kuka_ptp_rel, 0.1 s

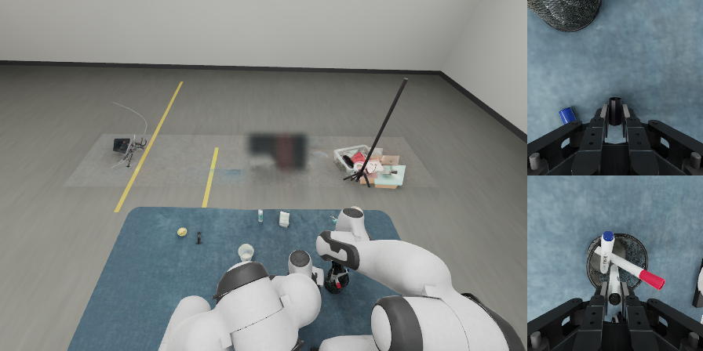R joints 4 -14 -7 -158 -5 131 41, 325 -271 138, -22 -2 -97, -97 -7 23, 14. L joints -97 25 35 -141 -65 161 50, 273 -143 25, 1 -18 -98, -99 14 -3, 14. Camera -81 51 1124, 69 1 -72, 5 -100 3

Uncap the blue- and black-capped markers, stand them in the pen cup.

R: PTP_REL {A1 0.00, A2 0.00, A3 0.00, A4 0.05, A5 0.00, A6 -0.08, A7 0.00}
R: GRIP(31.9)
L: GRIP(32.2)
